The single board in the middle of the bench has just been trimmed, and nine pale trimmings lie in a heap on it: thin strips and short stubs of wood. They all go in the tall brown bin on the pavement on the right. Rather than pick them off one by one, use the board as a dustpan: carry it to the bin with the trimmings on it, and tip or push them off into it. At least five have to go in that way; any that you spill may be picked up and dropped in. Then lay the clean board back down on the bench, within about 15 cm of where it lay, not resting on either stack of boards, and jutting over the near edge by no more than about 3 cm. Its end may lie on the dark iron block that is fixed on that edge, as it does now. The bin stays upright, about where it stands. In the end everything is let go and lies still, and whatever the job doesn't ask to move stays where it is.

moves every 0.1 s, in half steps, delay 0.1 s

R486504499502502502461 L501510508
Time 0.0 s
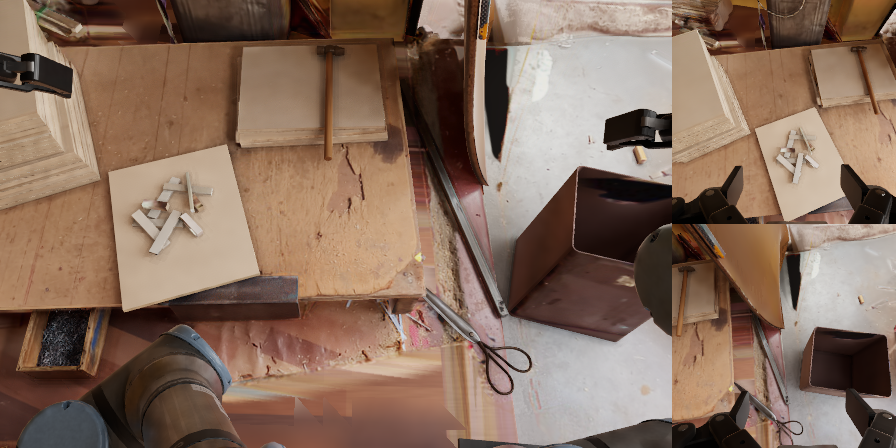C563 R591622339503588547599502489088 L409617355504587549600500493087

R474510500504504504461 L501520518
R438524500507510509461 L503546542498498500500
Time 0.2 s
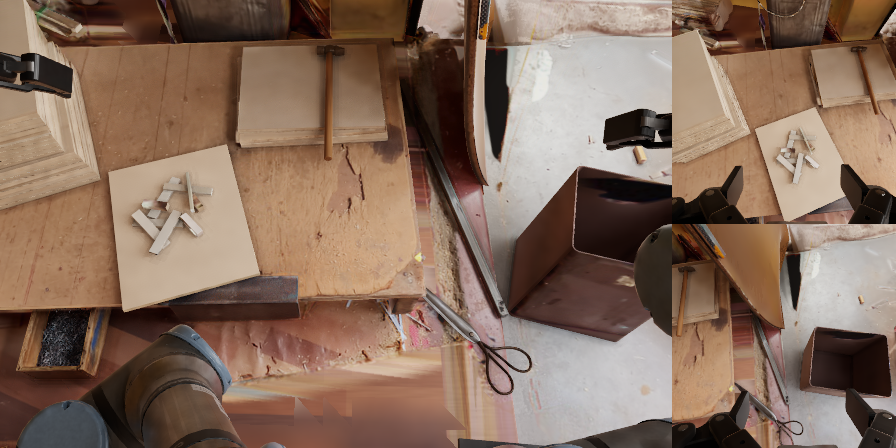C563 R591622339503588547599503489088 L408617356504587550600500493087

R406536500511514513490 L506570563
R368552499517518521477 L508600587492494499500
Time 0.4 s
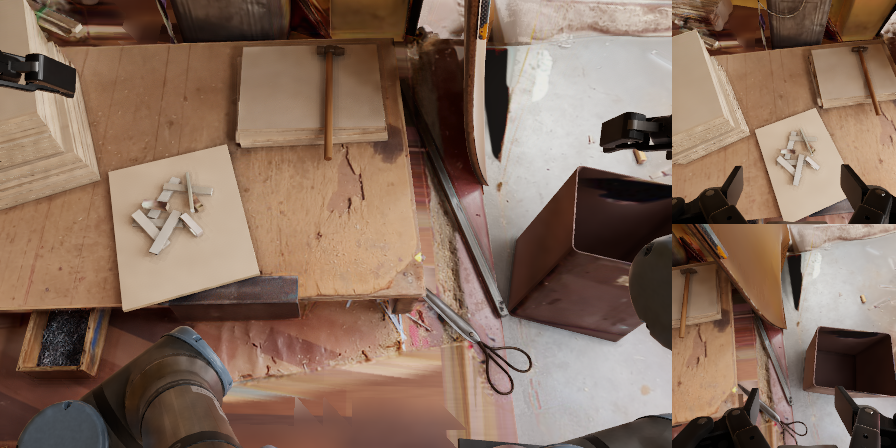C563 R588623339502588548599504488064 L409619358503587549600500494087

R338566499520522525493 L509624605488492499500
R316576499524524532500 L510644615480488497500
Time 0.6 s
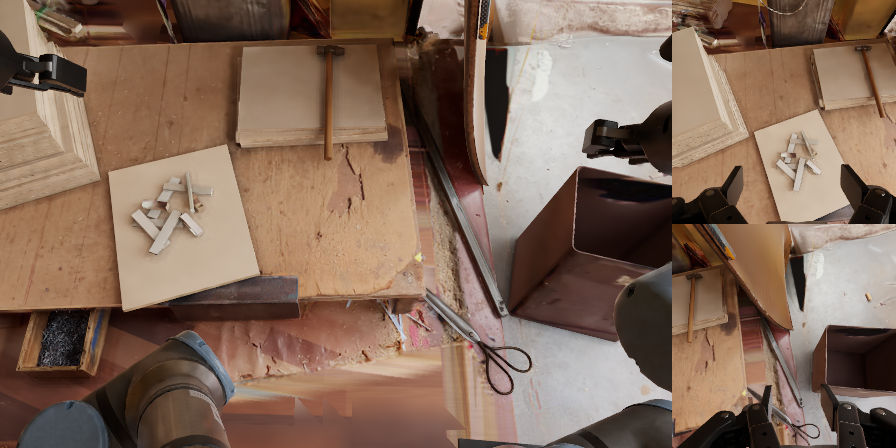C563 R578627339501586551598509483049 L409626364503588548600499495087

R304584499526526536500 L512658621474484496500
R296590496527528538500 L512668623468480496500
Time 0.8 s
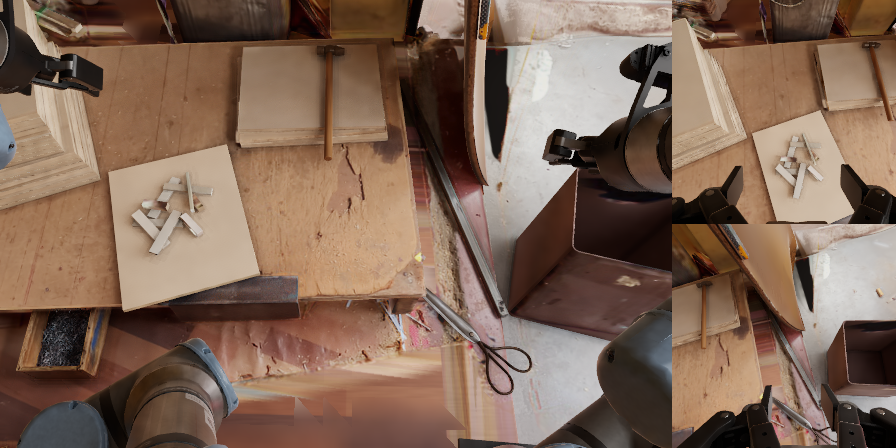C563 R570631339499584554597514480049 L409632369503589545600499497087

R292592494529528540500 L512674621464476498500
R292596488531526542500 L512678617460474497500
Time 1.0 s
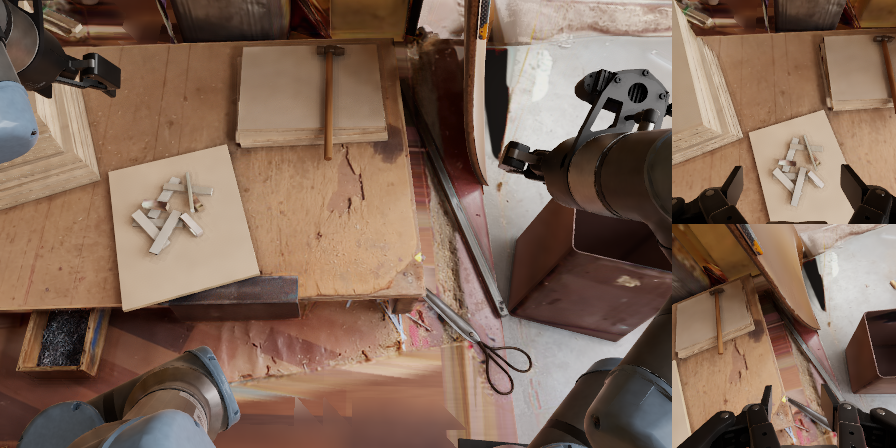C563 R558636339496581559594523475049 L410642377502592540600498501087

R293596484535526543500 L510678613458472497500
R295598476537524545500 L511682607458470497500
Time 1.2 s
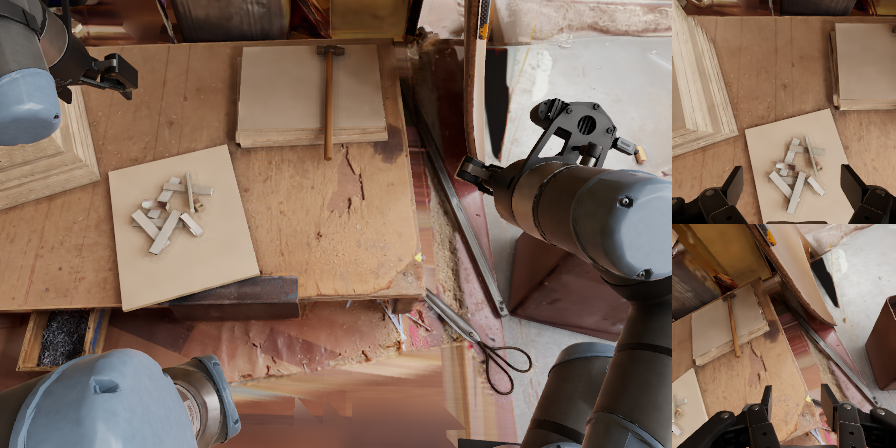C563 R542643339493575565589534471049 L410656385500595530600497508087

R296600468539522547500 L509686603456470497500
R303600456543520549500 L508690595458470497500
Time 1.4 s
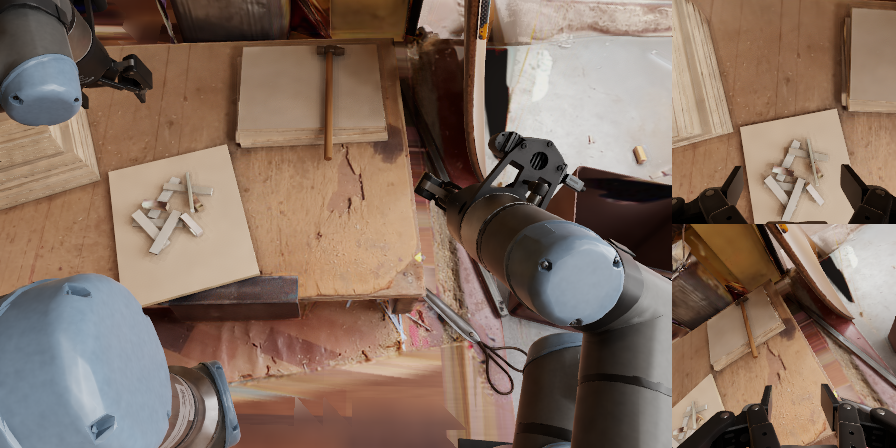C563 R533648338491571570585542469049 L411664390500597523599497513087

R307602447545518549500 L506694589460472497500
R316604437547514551500 L504694580466476498500
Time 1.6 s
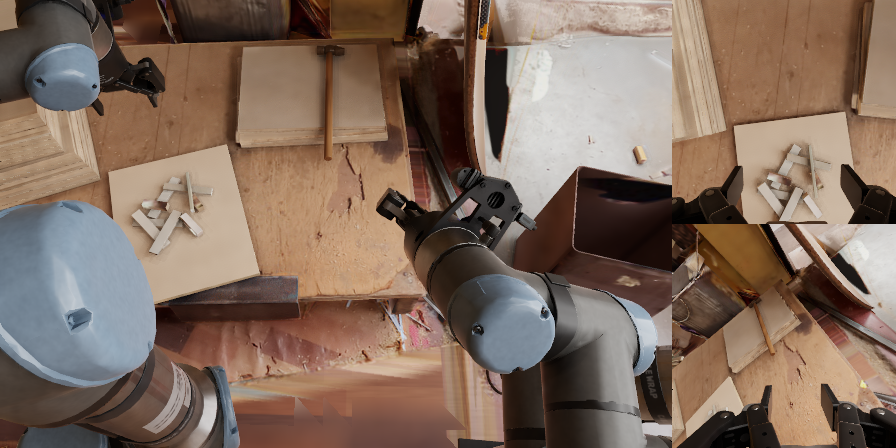C563 R521654336488564576579552469049 L411675396499599514598498519087

R324604430548510553500 L503694572472480498500
R337604423550504556500 L502686562480486499500
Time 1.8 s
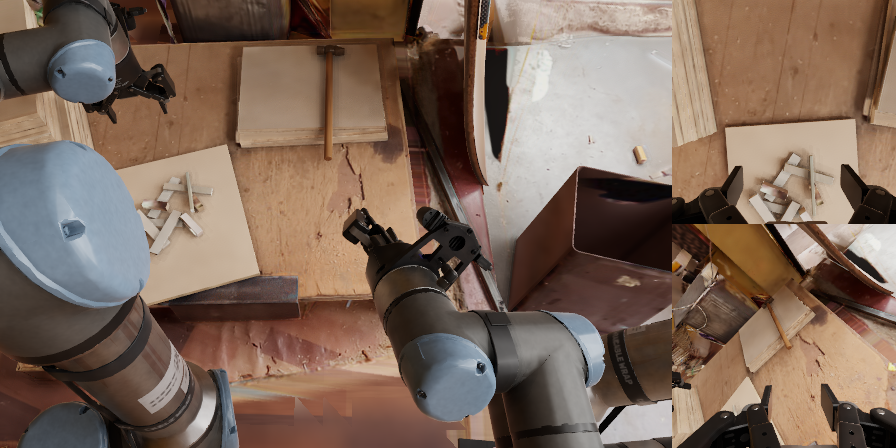C563 R507662331484552584571565472049 L411690402499600505597499526087

R349604419552500560500 L500678552488492499500
R361604420550492562500 L499656540494496500500
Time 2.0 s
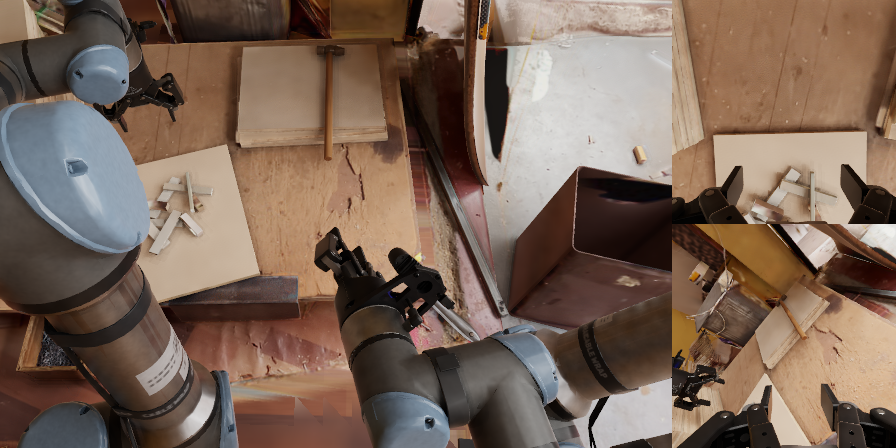C563 R500667328482544588564573477049 L411698405500600502596500528087

R369602421550486564500 L500638532
R375606429546478563500 L500608522
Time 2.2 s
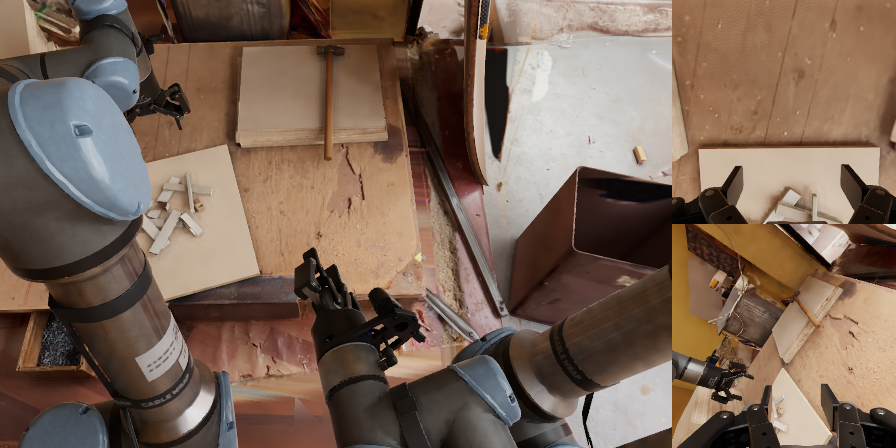C563 R491673324477532592555582485049 L411708408500600500596500529087

R378608438542470563500 L501584514
R373622449532460562500 L501554508
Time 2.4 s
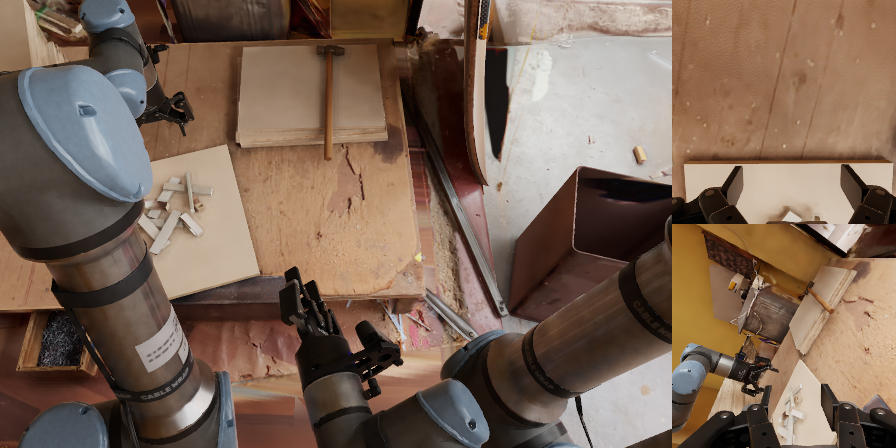C563 R484679319471519594544590495049 L411715409500600500596500529087

R378624462522456558500 L500534504
R401608475511460543500 L500518500
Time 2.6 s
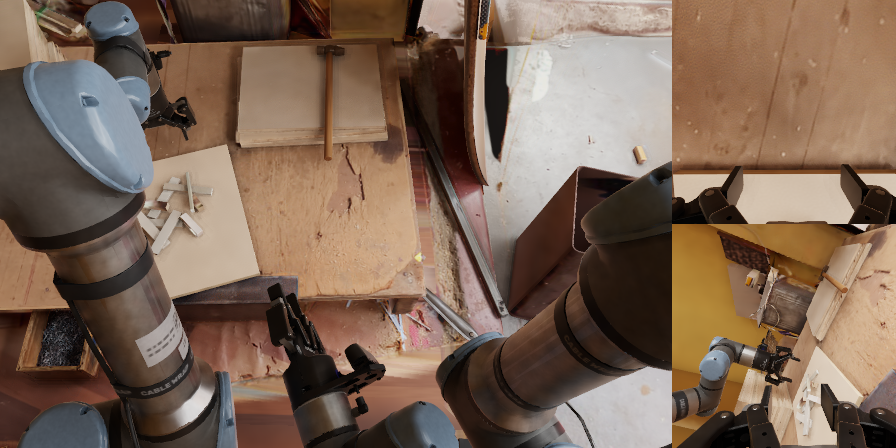C563 R477685316463507593532594506049 L411718410500600500596500529087

R403618485498458536500 L500510500
R400628495488454531500 L500506498
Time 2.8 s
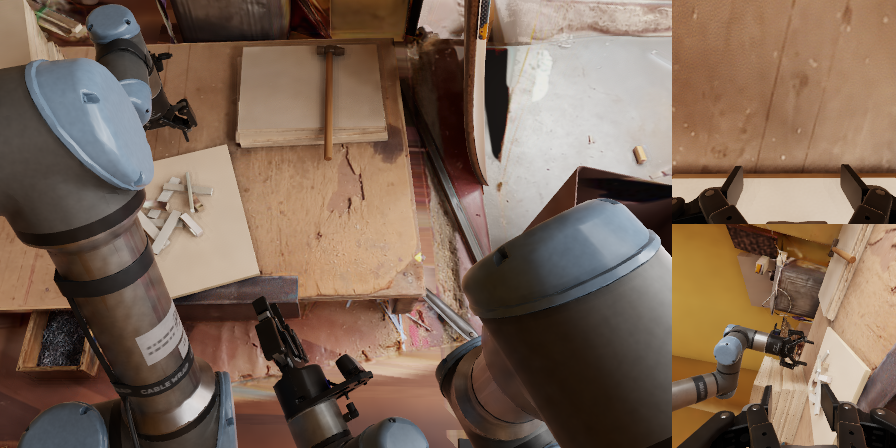C563 R470692315455499589521597512049 L411720410500600500596500529087

R400636499478454529500 L500504498
R400640501472454524500
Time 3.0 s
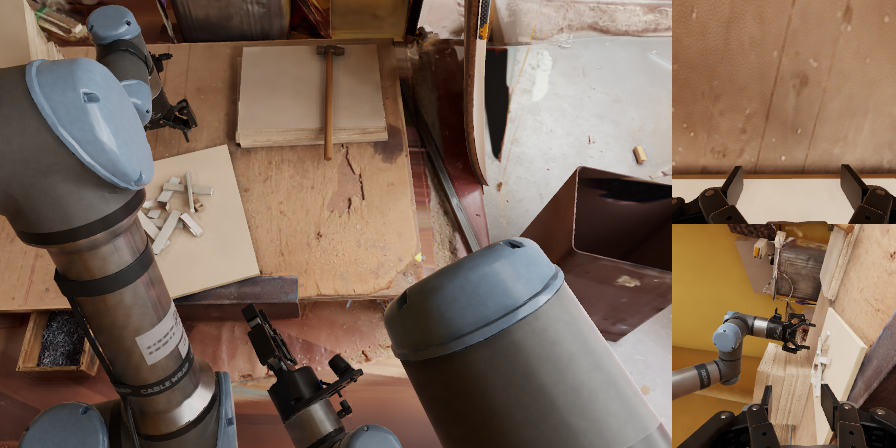C563 R464698314447496585513598513049 L411720410500600500596500529087

R412628502469460520500
R422614501469466516500
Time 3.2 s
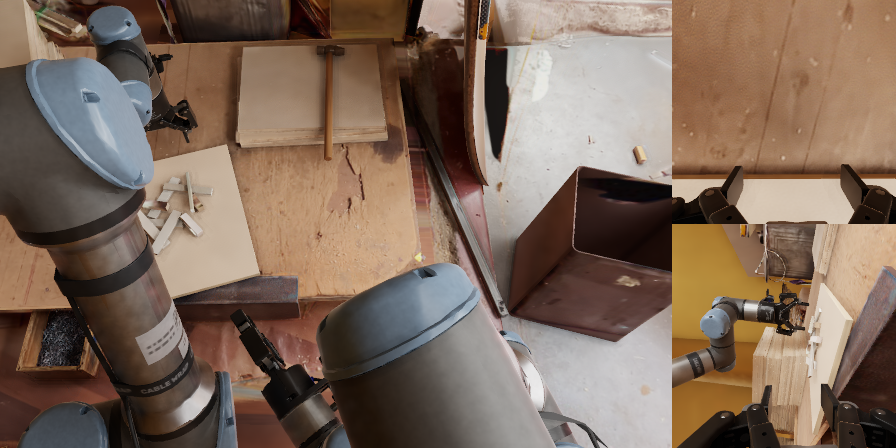C563 R456708314437498578505600507049 L411720410500600500596500529087

R440590502473474510500
R456568501479480509500
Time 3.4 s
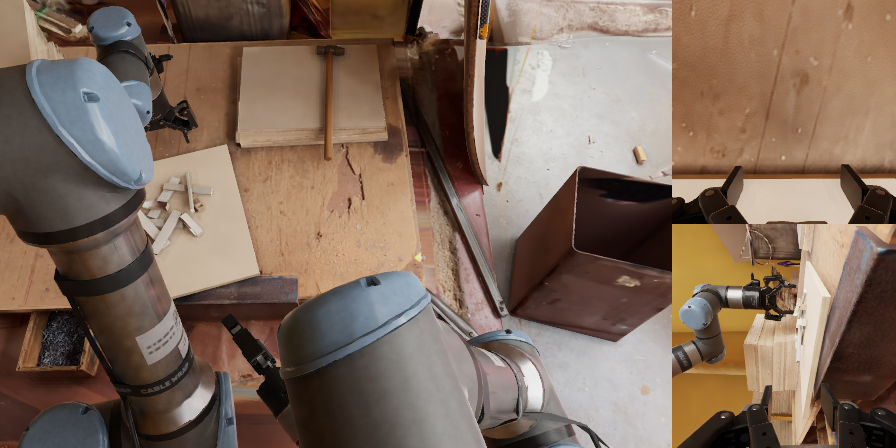C563 R453713314433500574503600503049 L411720410500600500596500529087

R472544500488488505500
R484526501492492503500
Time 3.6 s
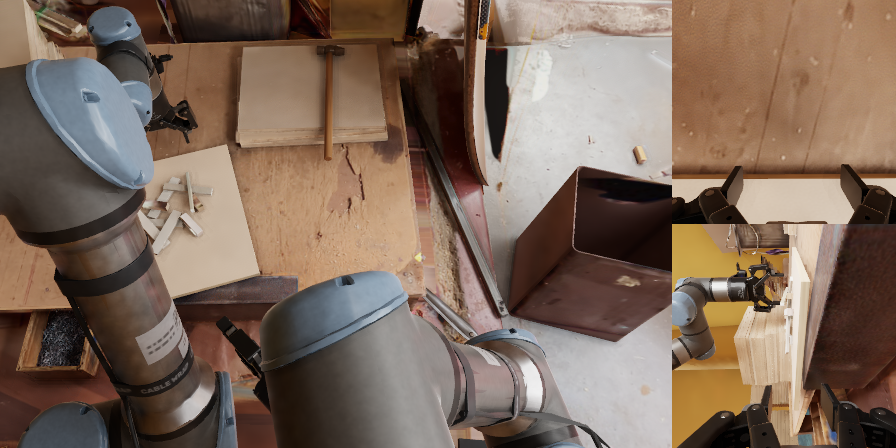C563 R450718314430502571501600498049 L411720410500600500596500529087

R492514499
R496506500
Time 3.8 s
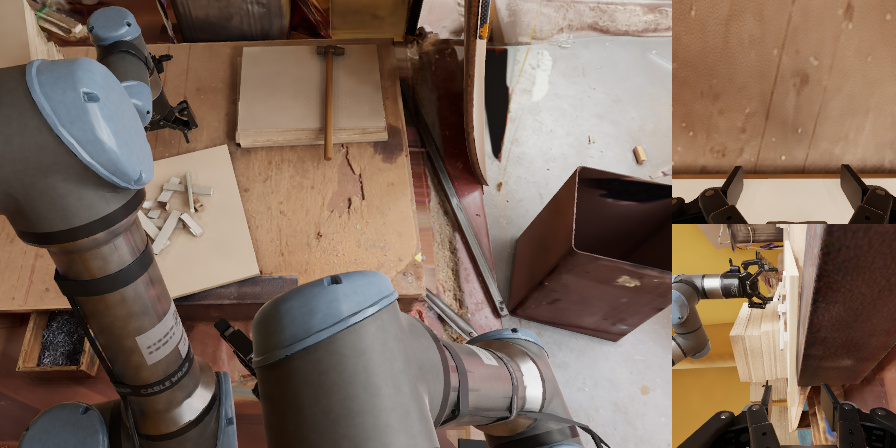C563 R449720314429503570500600496049 L411720410500600500596500529087

R498504500
hold
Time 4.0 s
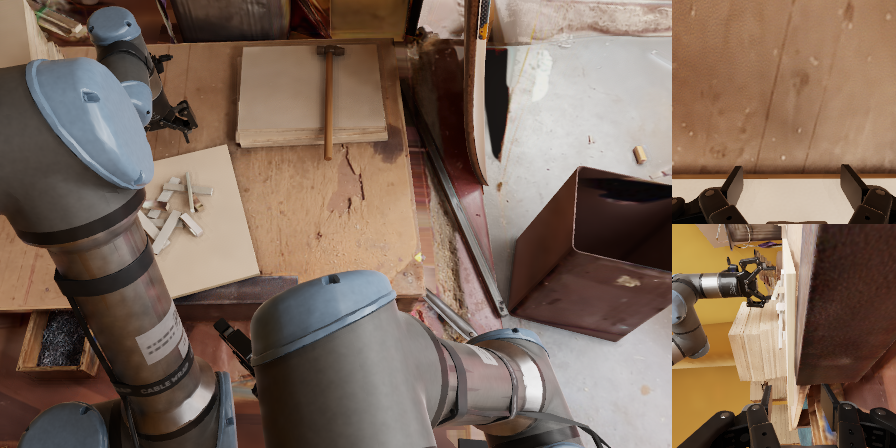C563 R449720314428503569500600495049 L411720410500600500596500529087

hold
hold
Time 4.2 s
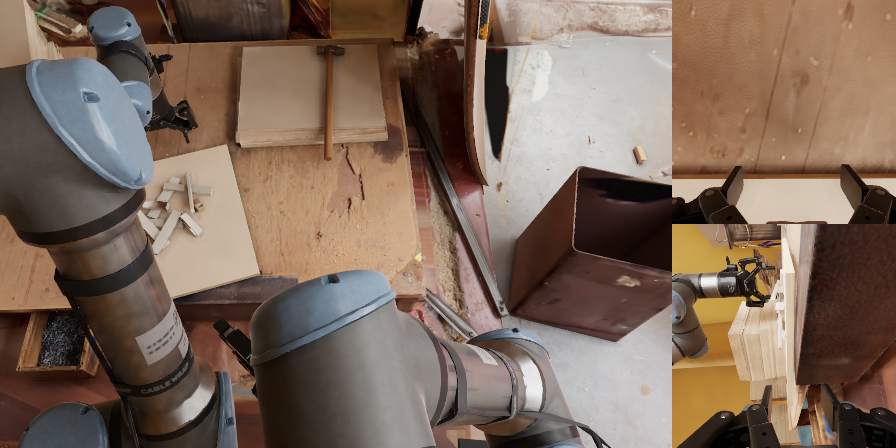C563 R449720314428503569500600495049 L411720410500600500596500529087

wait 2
L500504504
L500508504
L500518506
L497528508
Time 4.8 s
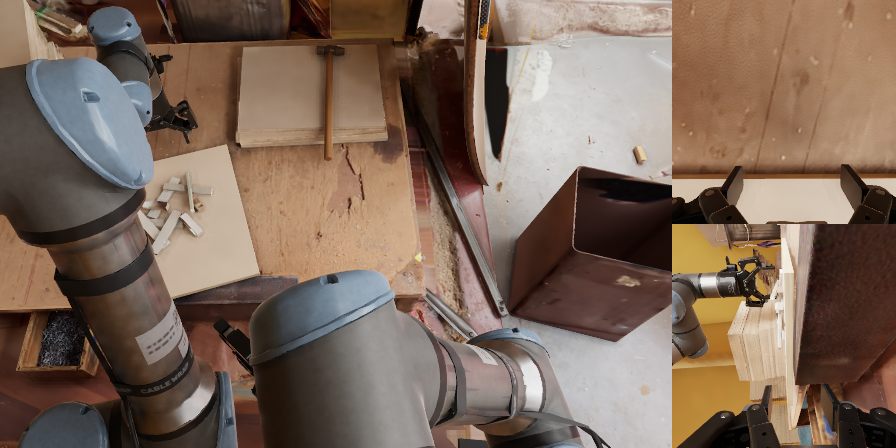C563 R448720314428503569500600495049 L411721410500600500596500529087

L497534508
L498538506
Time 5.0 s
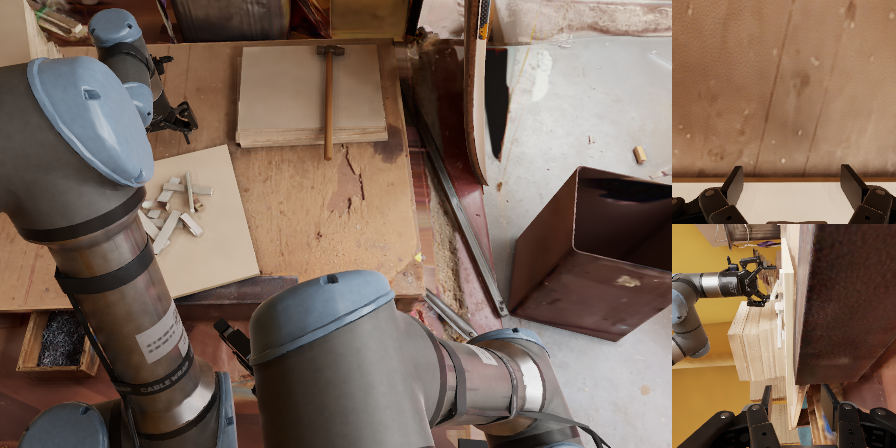C563 R448720314428503569500600495049 L411722410500600500596500529087

R500498502 L502532494
R498498504 L505528482
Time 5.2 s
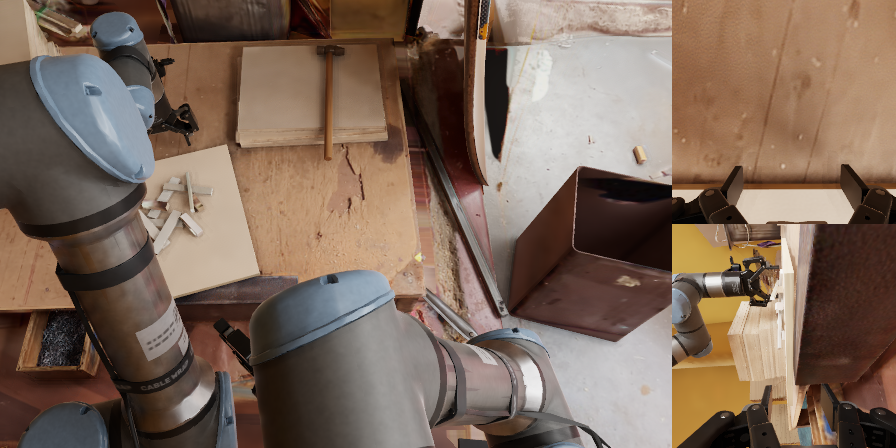C563 R449720314428503569500600495049 L411724411500600500596500529087

R497498508 L513520457
R495498512 L518514437
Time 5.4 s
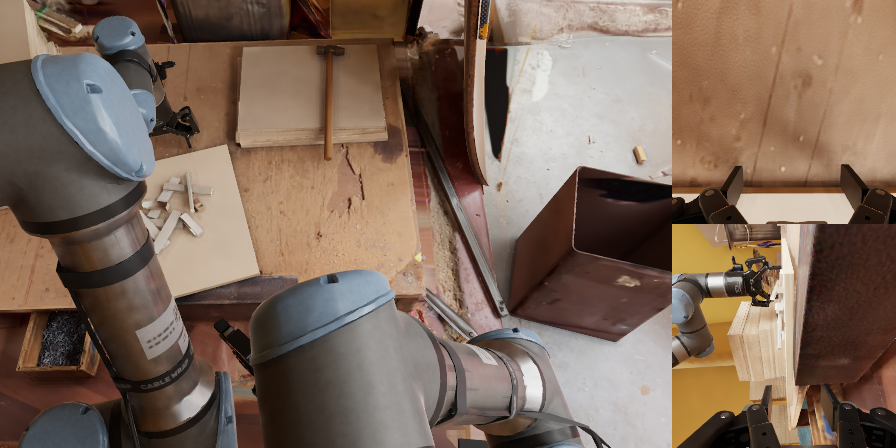C563 R449720314428503569500600495049 L411726410500600500596500529087

R493498516 L524506417
R491498519500502500500 L529502404
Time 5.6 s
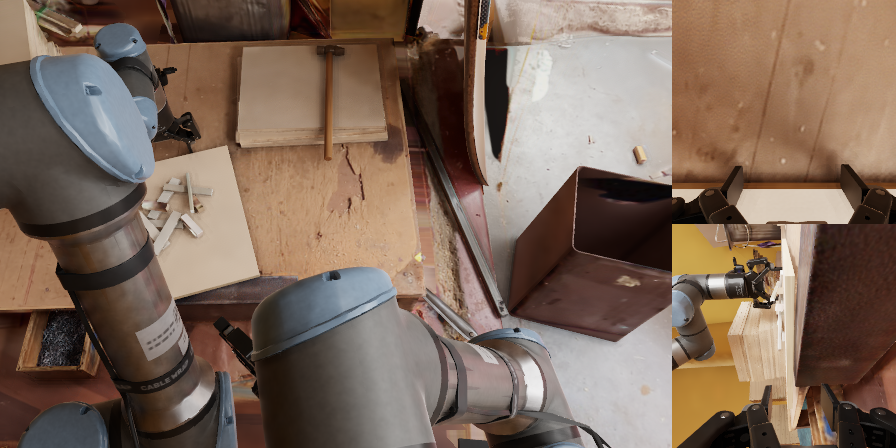C563 R448720315428503569500600495049 L412727406500600500596500529087

R491498519 L531502398
R491496519 L531502398
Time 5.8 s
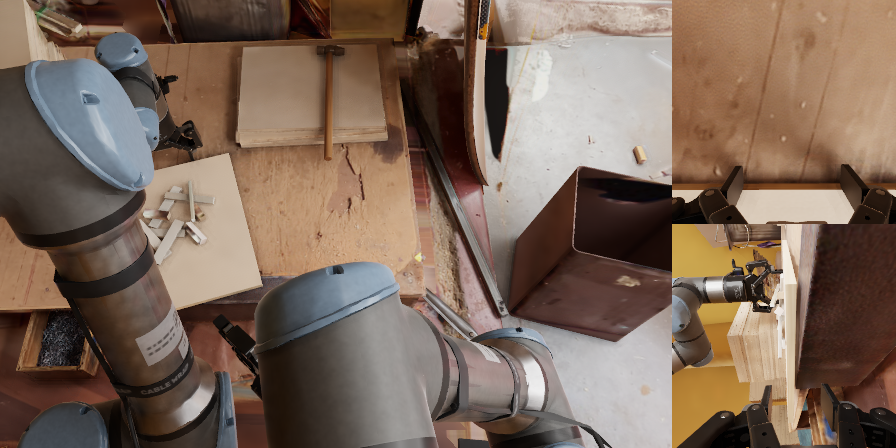C563 R448720316428503569500600495049 L413727401500600500596500529087

R491496515 L528502412
R493496514 L523500427
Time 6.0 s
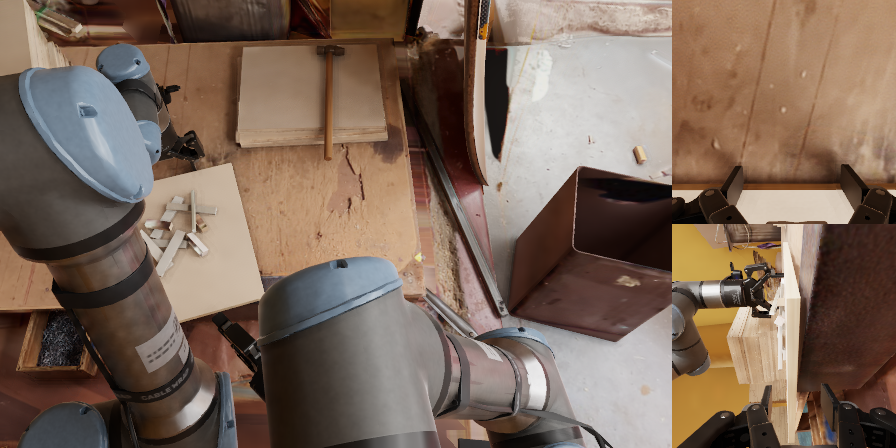C563 R447720317429503570500600495049 L415727395500600500596500529087

R495498510 L515500451
R496498506 L510500469
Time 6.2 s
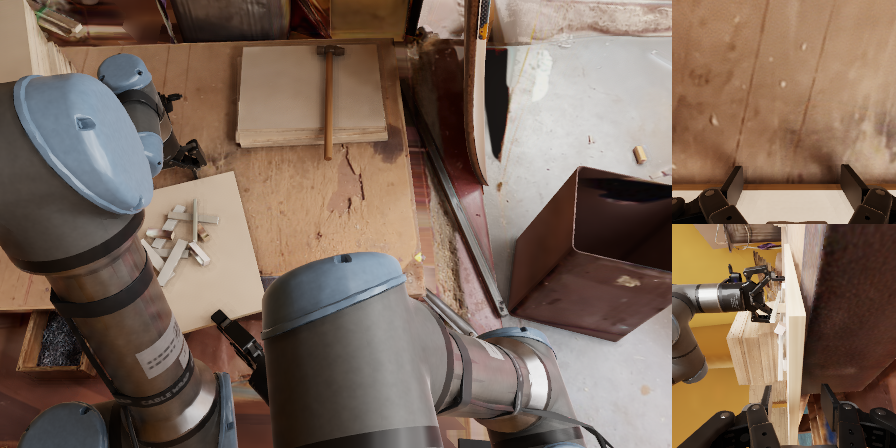C563 R447720318429503570500600495049 L417727391500600500596500529087

R498498504 L505500482
L503500492
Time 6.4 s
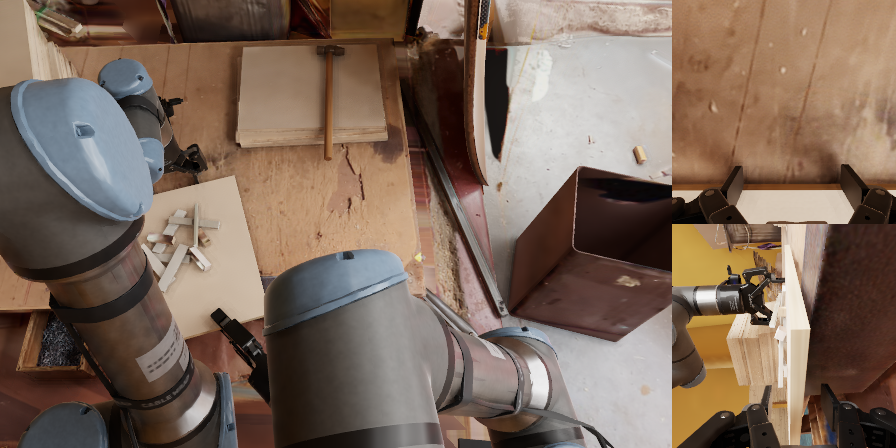C563 R447720319429503570500600495049 L417727388500600500596500529087

L502500496
hold
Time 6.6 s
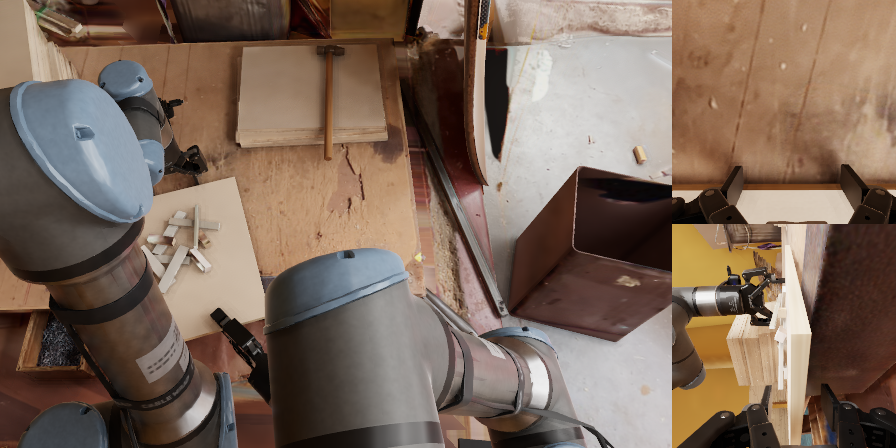C563 R447720319429503570500600495049 L417727388500600500596500529087

hold
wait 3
R500500500500500500460 L500484504
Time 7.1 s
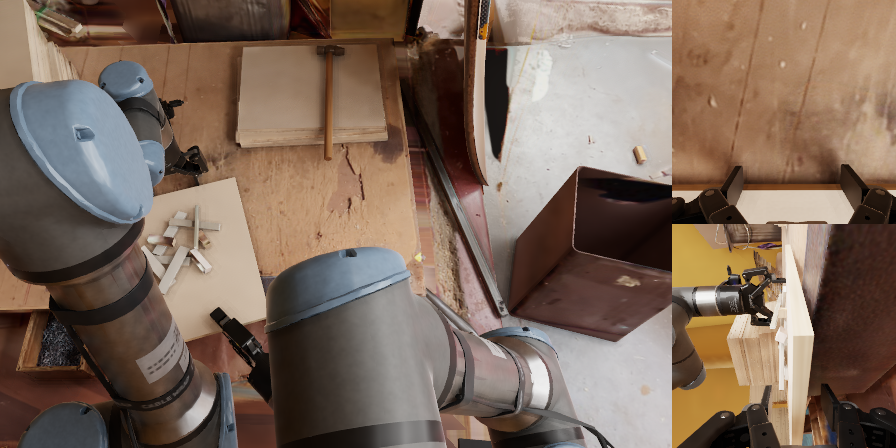C563 R447720319429503570500600495049 L418727388500600500596500529087

R500500500500500500460 L498468506
R500498500500500500460 L495428514498502500500
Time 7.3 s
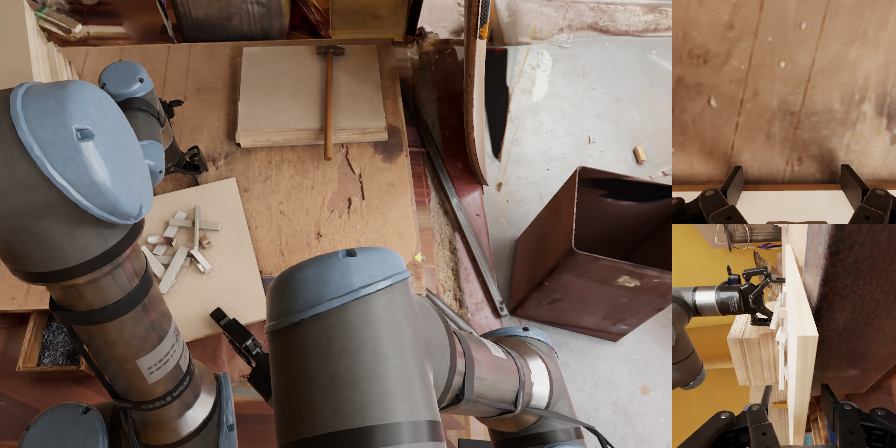C563 R447720319429503570500600495048 L418727388500600500596500529087

L490392523
R500496500500500500468 L488356531494502498500
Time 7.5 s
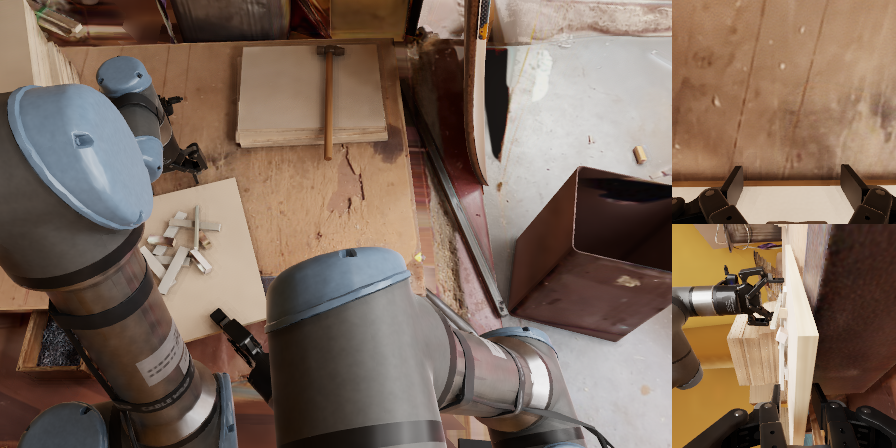C563 R447720319429503570500600495017 L418722388500600500596500529087

R500496500500500500484 L484332535490502497500
R500486500500500500489 L479316539486502495500
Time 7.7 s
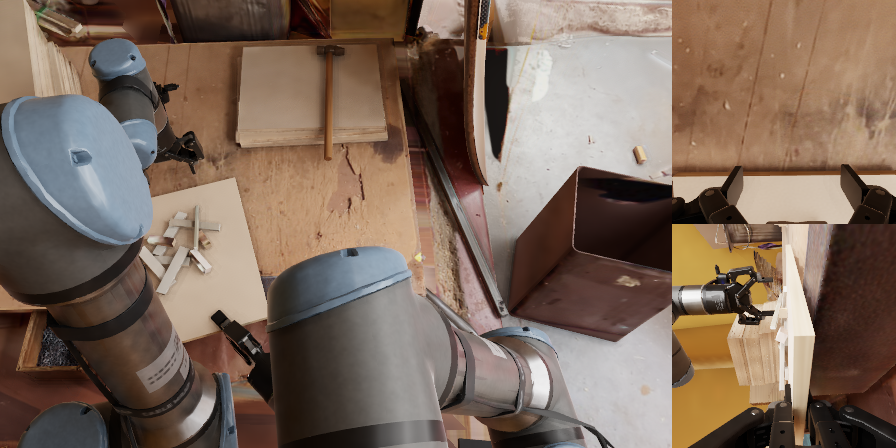C563 R447720319429503570500600495012 L417716390500600499596500528087

R500476500500500500489 L477306541482500495500
R502448500504500500489 L475302542478500493500
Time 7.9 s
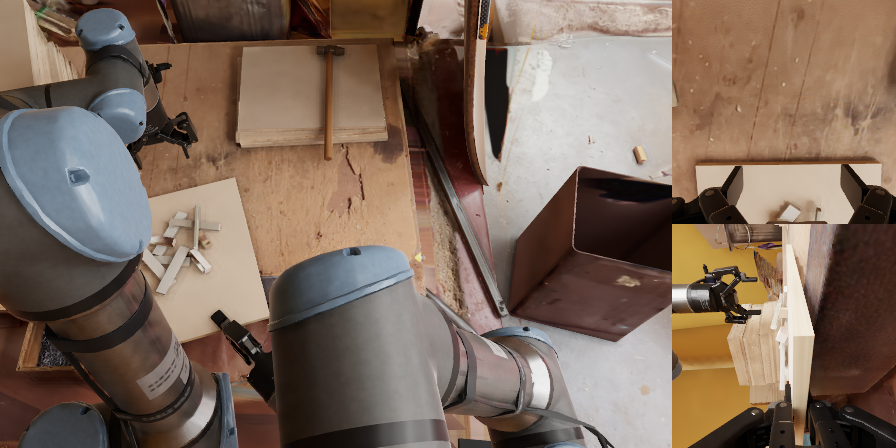C563 R447719319429503570500600495012 L416705392501600496596500528087

R506422500506500500490 L473300544476500492500
R537402515510490501490 L471302544478500493500
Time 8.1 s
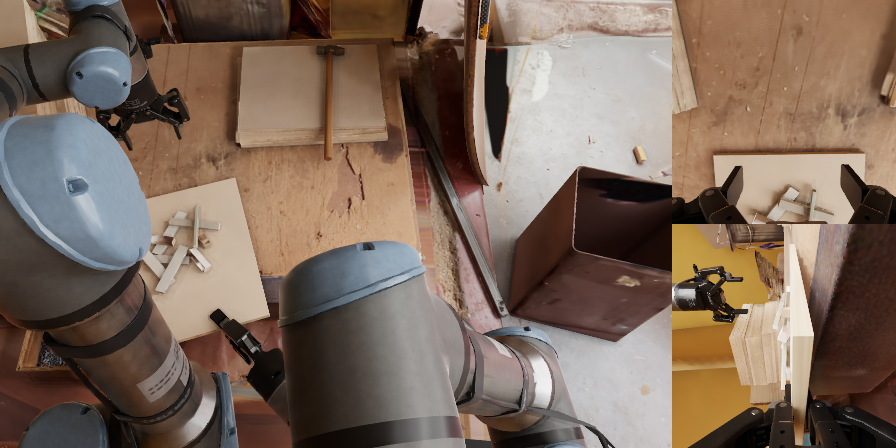C563 R447716319429503570500600496012 L414691395503600490596500528087

R566390527514482503490 L471306544478502495500
R609398542514472503490 L471322542482502495500
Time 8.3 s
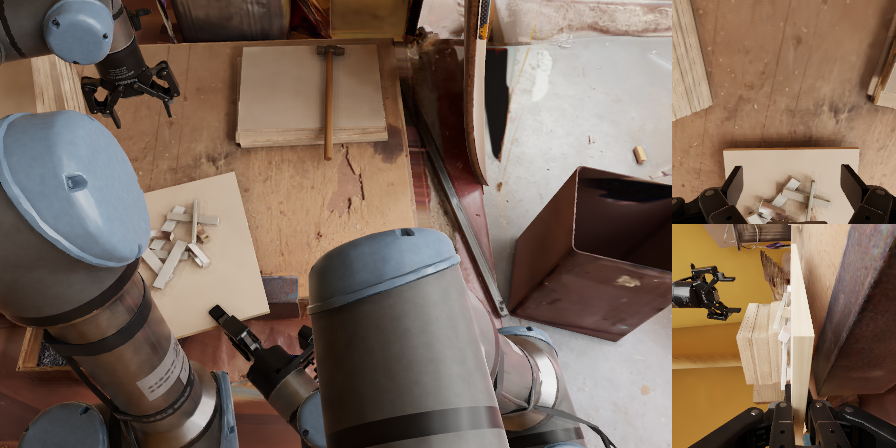C563 R449709320427501569500600498012 L413679398504599486596500528087

R645410552512466503490 L471336540486502497500
R673424552510464503490 L476368532492500497500
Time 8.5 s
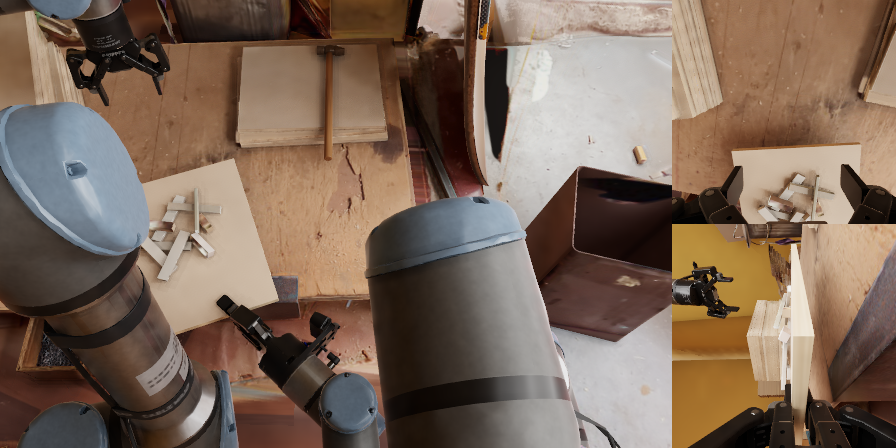C563 R455703323423499564500600501012 L411668401505598482596500527087

R693438547506464502490 L480398525
R706450534504466502490 L485434517
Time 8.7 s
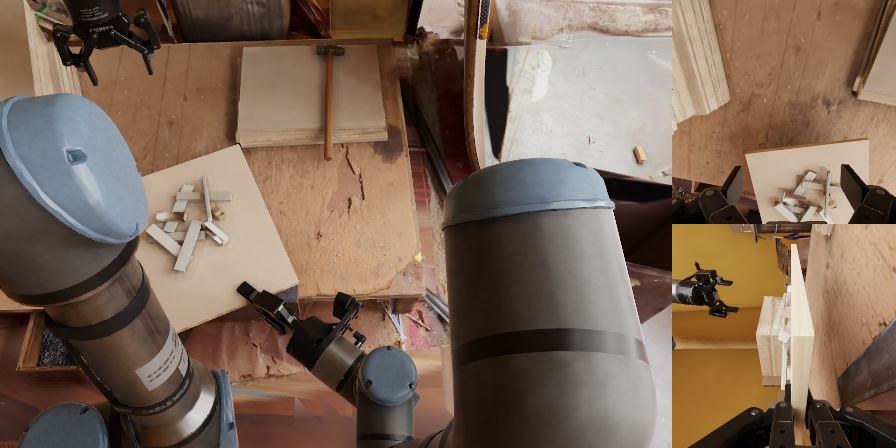C563 R463700326420498559499600502012 L410662402505598481596500527087

R713460523502470502490 L489460511
R718470507502474502490 L494480506
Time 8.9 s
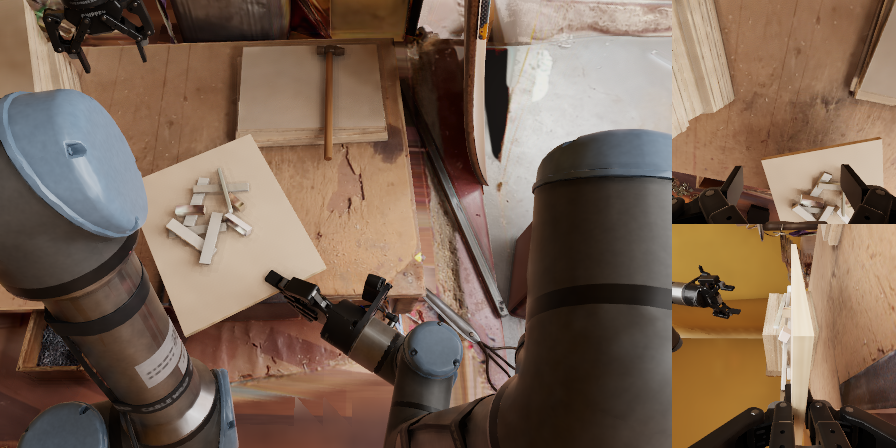C563 R475696329415497553498600503012 L409657403505598480596500528087

R721478495500480500490 L496490504
R724486481500488500490 L498496502
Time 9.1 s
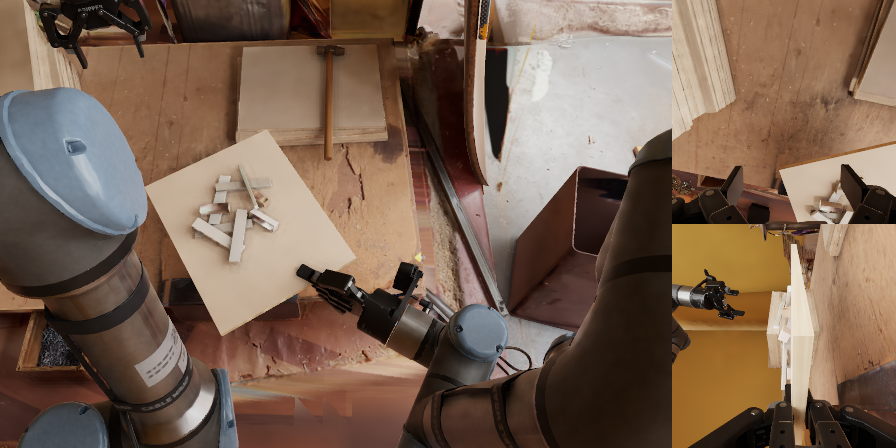C563 R488695330413497548498600503012 L409655404505598480596500528087

R725492469500494500490 L498498502
R724494455500502500490
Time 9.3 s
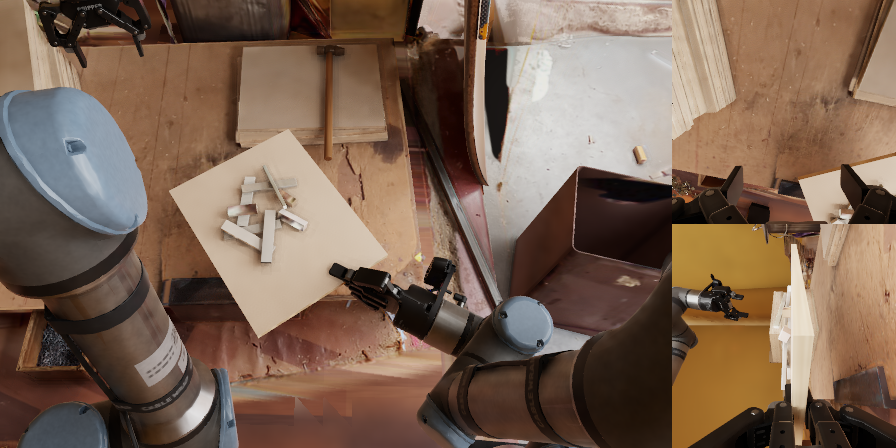C563 R505693329411497545498600503012 L409655404506598480596500528087

R722498445500508500490
R719498435502518500490
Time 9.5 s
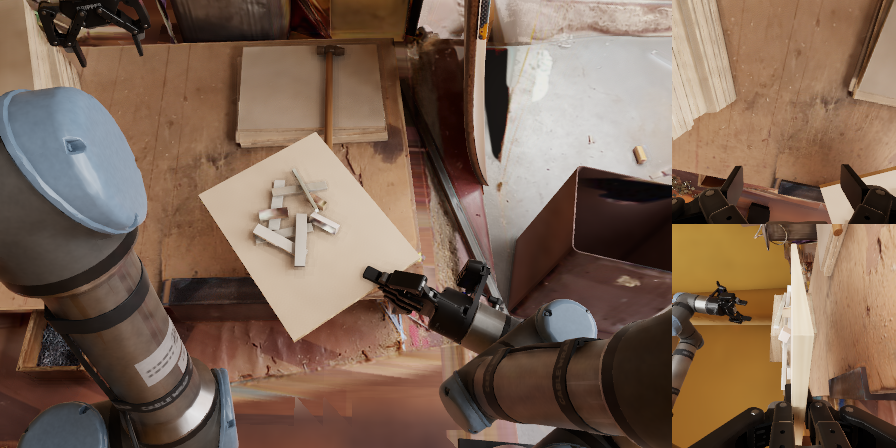C563 R519693327411497546498600503012 L409655404506598480596500528087

R715498429502526500490
R714500422502538500490
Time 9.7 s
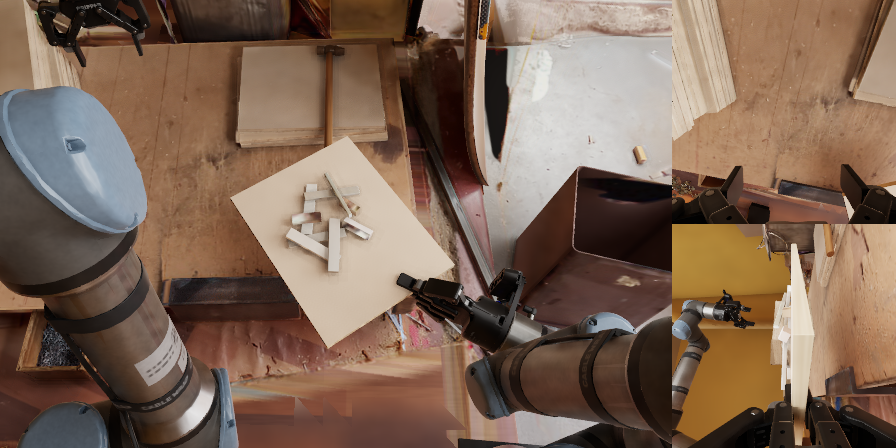C563 R529693324412497548498600503012 L409655404506598480596500528087

R710500420500548500490
R707500430500560500490
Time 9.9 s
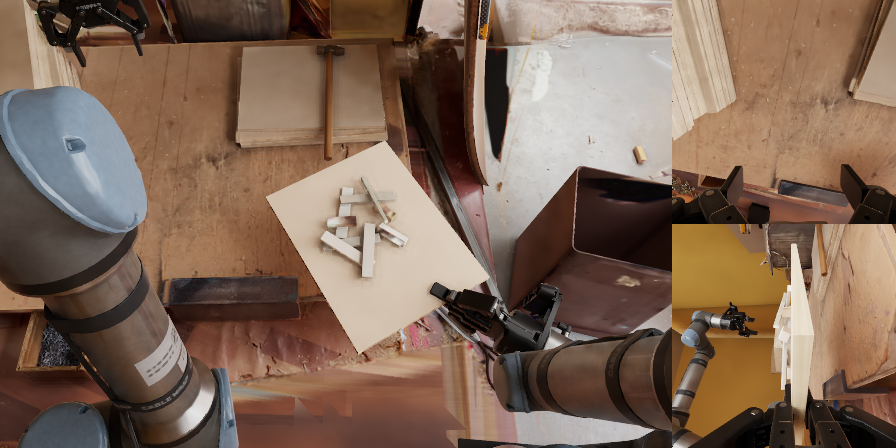C563 R542693320416496554498600504012 L409655404506598480596500528087

R704500442500570500490
R702500454500576500490
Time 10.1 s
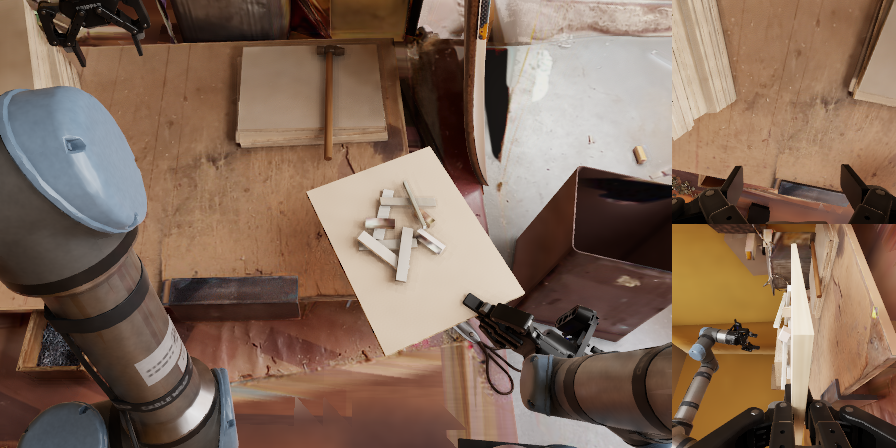C563 R558693315425496566499600504012 L409655404506598480596500528087

R701500462500582500490
R692492455496582500490
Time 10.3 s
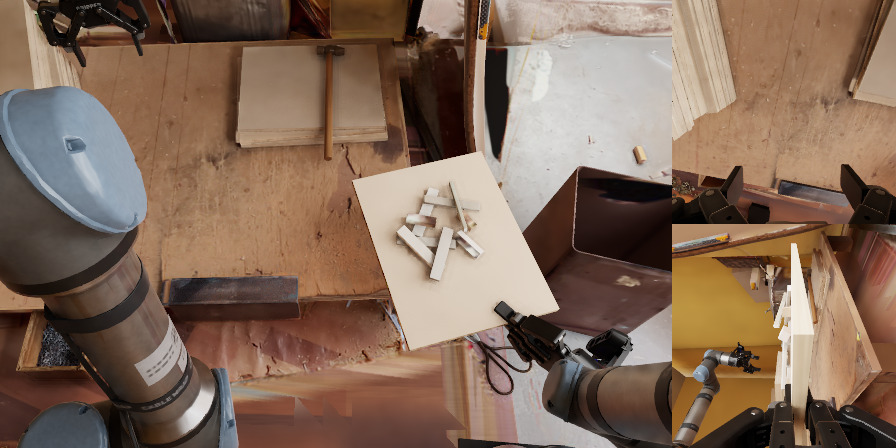C563 R570693313437496578499600504012 L409655404506598480596500528087

R684482446494582500490
R657468437486572501490
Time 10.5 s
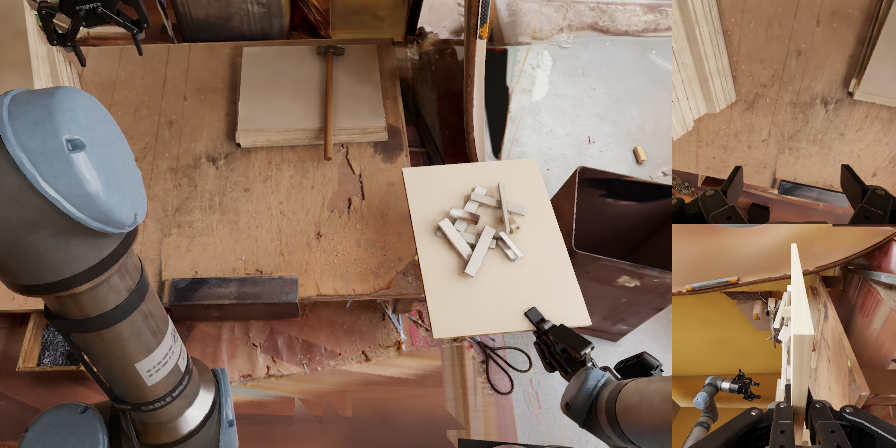C563 R579693311448497585500600503012 L409655404506598480596500528087

R633456431482564503490
R607448427478554504490
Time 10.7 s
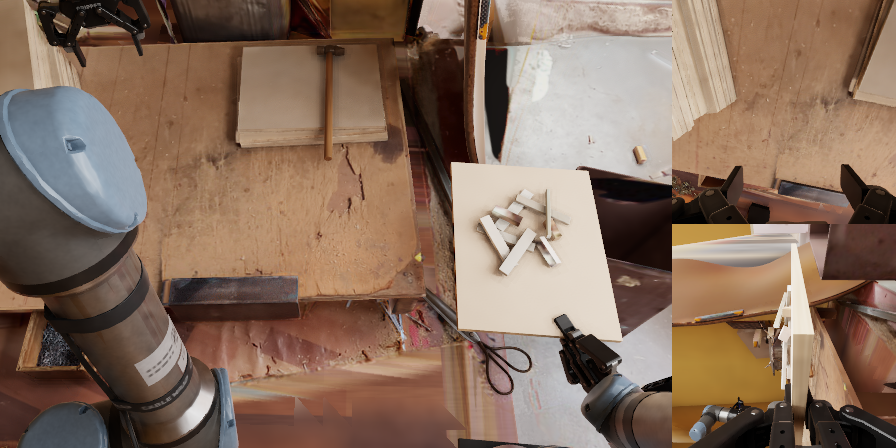C563 R591691307465500594500600500012 L409655404506598480596500528087

R587442426476548506490
R573442423476544506490
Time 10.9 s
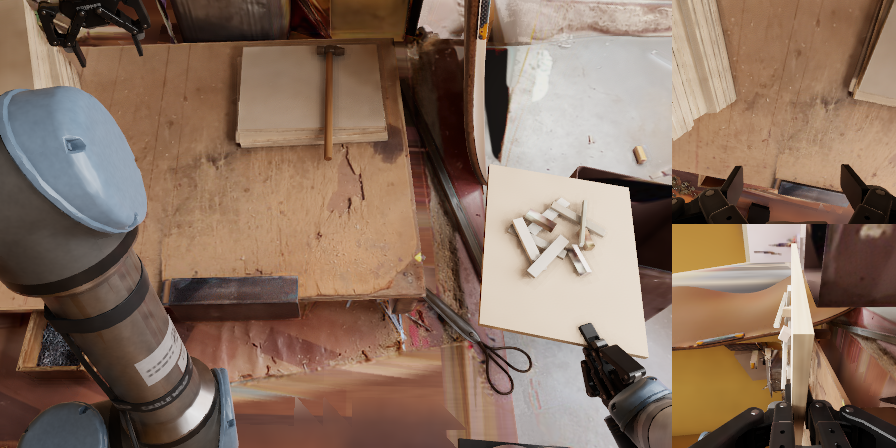C563 R596689303473503596499600496012 L409655404506598480596500528087

R563442422477542508490
R557450424481540507490
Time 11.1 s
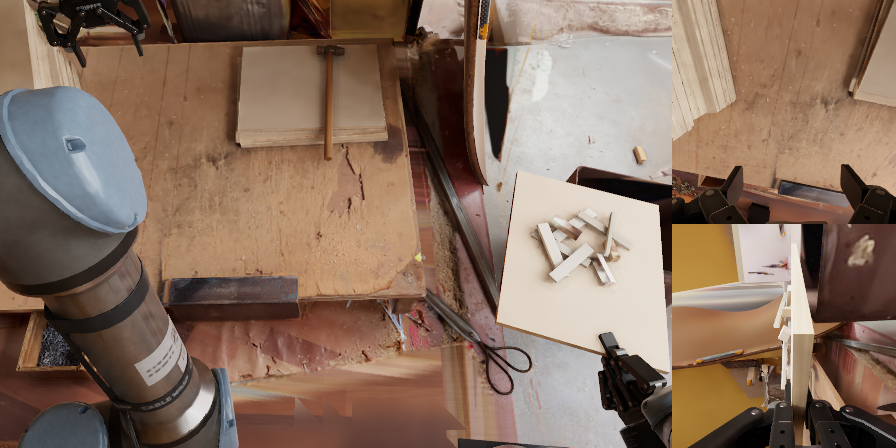C563 R601686299483508598497600491012 L409655404506598480596500528087

R551458425485538507490
R540470439490530505490
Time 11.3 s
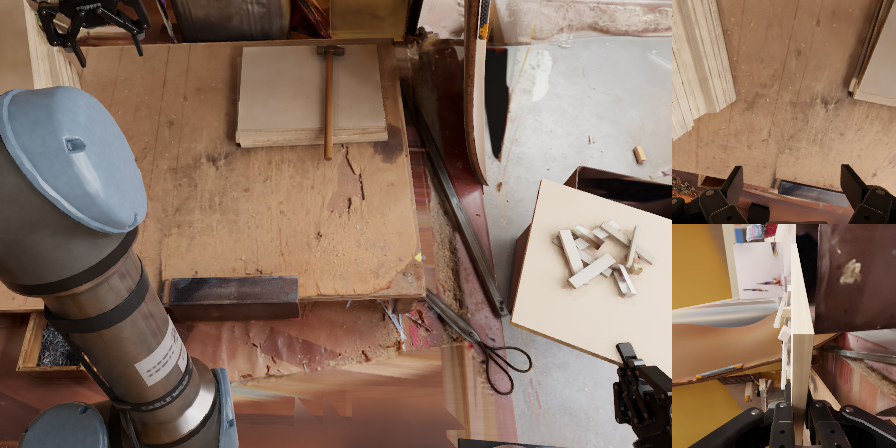C563 R604683294491512599494599487012 L409655404506598480596500528087

R531480450494524504490
R520488467498516502490
